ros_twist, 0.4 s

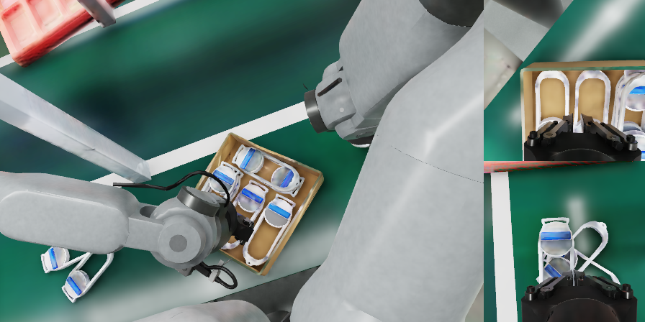R 300 -397 51, 8 -23 -97, -99 10 -10, 5. L 237 -96 43, 11 -13 -99, 75 66 -1, 14. Camera 70 -241 865, 33 14 -93, -28 -93 -23

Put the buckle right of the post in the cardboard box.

right_twist: {linear: {x: 0.002, y: 0.026, z: 0.065}, angular: {x: 0.01, y: 0.00, z: -0.06}}
right_gripper: {position: 0.000}
left_twist: {linear: {x: -0.005, y: 0.022, z: 0.066}, angular: {x: -0.02, y: -0.02, z: -0.02}}
left_gripper: {position: 0.020}
